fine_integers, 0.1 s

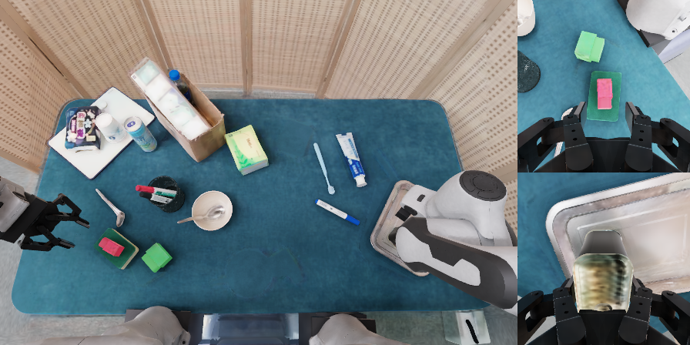R 270 -445 83, -15 -16 -98, 73 -68 0, 54. L 238 442 153, -21 -41 -88, -89 45 1, 46. Camera 151 -4 855, 36 0 -93, 4 -100 2
27034,-44511,8308,27834,12170,-3095,5371,23787,44183,15349,14227,-23014,3440,4565

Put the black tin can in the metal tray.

27371,-44631,8040,27778,12210,-3121,1355,23770,44172,15363,14231,-23017,3445,4559
